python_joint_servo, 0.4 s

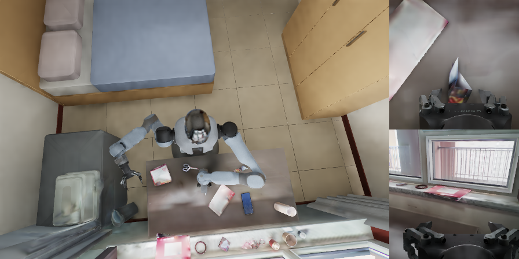R joints -93 71 102 117 27 -29 -74, 303 -458 271, 90 34 -26, 36 -93 2, 103. L joints 151 66 -92 -116 -151 -7 -70, 362 35 16, 26 4 -96, -9 -99 -7, 72. Camera 259 -37 1634, -24 2 -97, 10 100 0
right.servo_j([-1.617, 1.245, 1.774, 2.046, 0.468, -0.513, -1.290])
right.gripper.move(0.103)
left.servo_j([2.629, 1.155, -1.602, -2.030, -2.635, -0.120, -1.220])
left.gripper.move(0.072)

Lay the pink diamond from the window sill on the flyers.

left.servo_j([2.561, 1.114, -1.645, -2.063, -2.688, -0.059, -1.239])
left.gripper.move(0.087)
